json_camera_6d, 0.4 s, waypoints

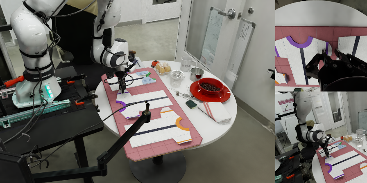R -100 -9 1447, -2 81 59, -30 -57 77, 44. Camera 894, 0 -81 -59
{"arm": {"position": [-0.100, -0.009, 1.447], "rotation": [-0.953, 0.163, -0.255, -0.302, -0.567, 0.766], "gripper": 0.044}}

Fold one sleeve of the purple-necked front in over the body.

{"arm": {"position": [-0.095, -0.010, 1.451], "rotation": [-0.956, 0.175, -0.235, -0.293, -0.566, 0.771], "gripper": 0.044}}
